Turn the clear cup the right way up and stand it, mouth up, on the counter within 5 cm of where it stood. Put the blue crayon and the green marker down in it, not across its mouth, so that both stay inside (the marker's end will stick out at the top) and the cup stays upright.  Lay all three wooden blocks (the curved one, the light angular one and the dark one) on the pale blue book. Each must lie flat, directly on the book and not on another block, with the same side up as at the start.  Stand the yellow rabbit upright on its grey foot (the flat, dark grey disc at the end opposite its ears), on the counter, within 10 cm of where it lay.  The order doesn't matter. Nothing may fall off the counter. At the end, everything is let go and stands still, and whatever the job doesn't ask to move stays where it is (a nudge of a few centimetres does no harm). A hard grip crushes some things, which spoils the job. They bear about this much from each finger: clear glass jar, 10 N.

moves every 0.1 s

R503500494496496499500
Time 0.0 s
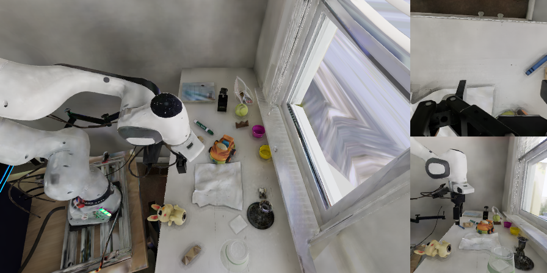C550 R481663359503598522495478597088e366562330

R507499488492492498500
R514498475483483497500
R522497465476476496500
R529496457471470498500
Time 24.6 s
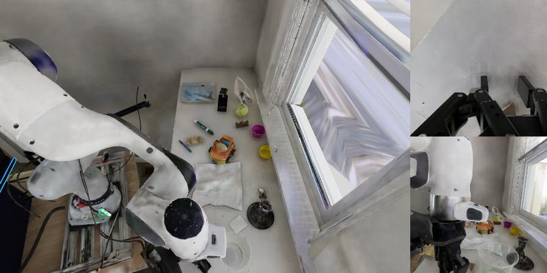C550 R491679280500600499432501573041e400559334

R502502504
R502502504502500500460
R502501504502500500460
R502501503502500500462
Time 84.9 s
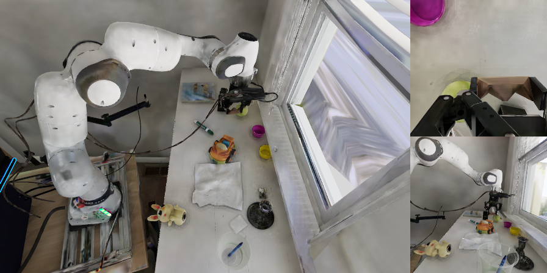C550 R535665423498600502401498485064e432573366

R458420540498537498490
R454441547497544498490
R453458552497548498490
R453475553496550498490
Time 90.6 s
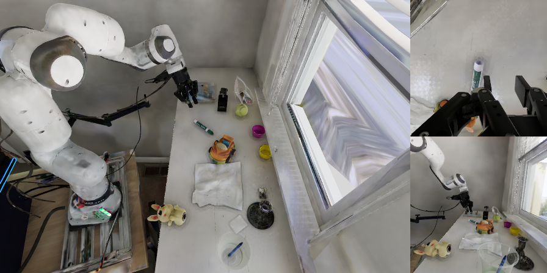C550 R488663432538584461565506576035e406562363

R495496464500511488500
R494498478500506493500
R493498486501504496500
R493499491
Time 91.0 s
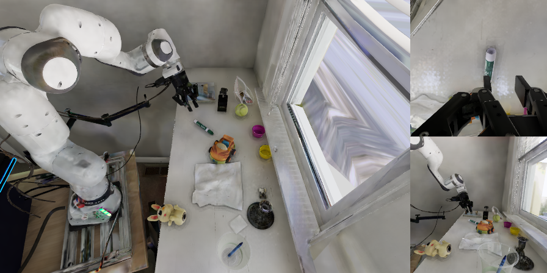C550 R489663427541581458570501571035e404561360

R493499493
R494499494
R494499494
R494499495
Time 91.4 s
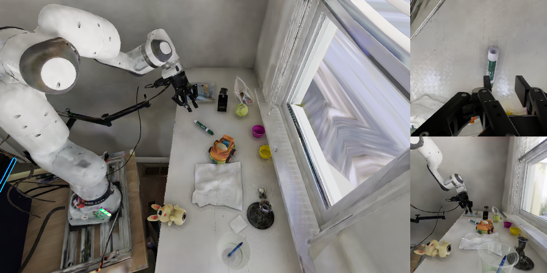C550 R488663426541581458571500570035e404561359

R496499496
R497499498
hold
hold
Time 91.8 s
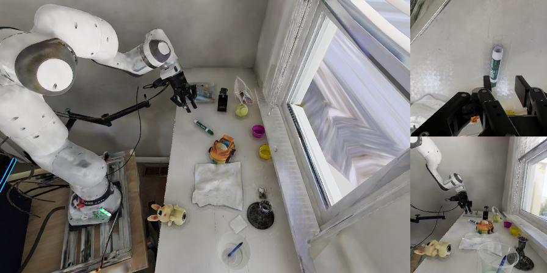C550 R487662424542581458571500570035e403560357

R501501502
R501501502
R501501502
R501501502
R501501502
R501501501
R502501501
R502501501
R506511497
R510522493
R514533489
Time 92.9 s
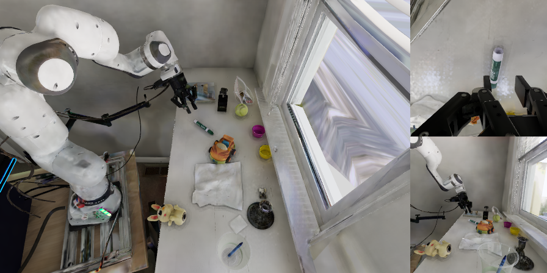C550 R487663424542581458571500570035e403560358

R515540488
R513537490
R510530492
R508521496
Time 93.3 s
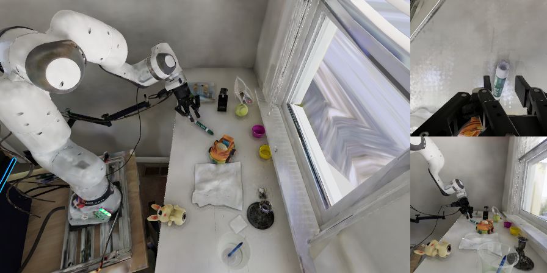C550 R491675421542580457571501570035e406562361

R506514498
R505510499
R505508499
R504506499
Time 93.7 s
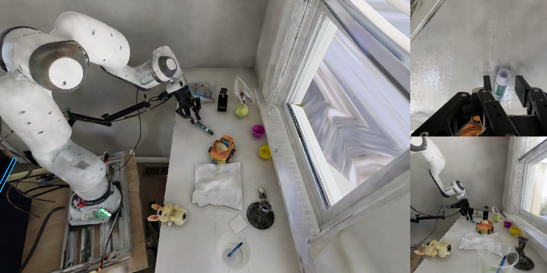C550 R491677420542580457571501570035e407562362

R504506499
R504505499
R504504499
R504504499501499500465
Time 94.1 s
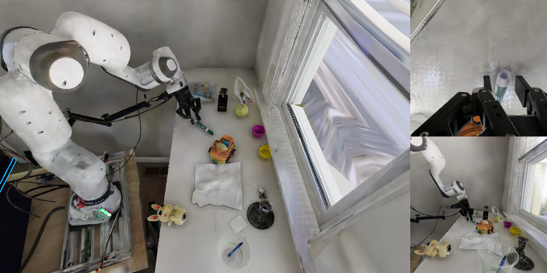C550 R492678420542580457571501570034e407562362

R504504499501499500465
R503503499501499500468
R502502499501500501478
R500501500500500501485
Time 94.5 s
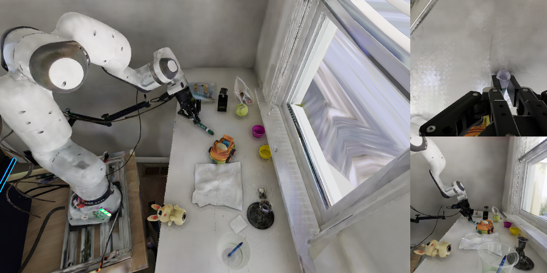C550 R493678420542581458571500571015e407562362

R499501500500500501485
R499501500500500501485
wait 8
R499489500
R499477499
R500452491502500502490
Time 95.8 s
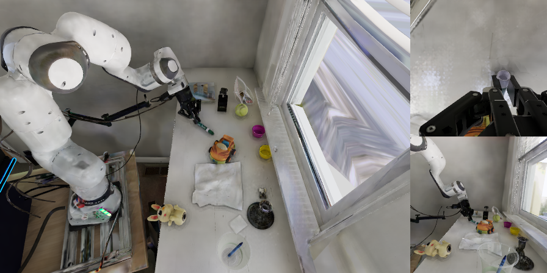C550 R493677420541581459571500571015e407562361

R502429482503500503490
R503408471504500504490
R503398462505500505490
R502398455507500506490
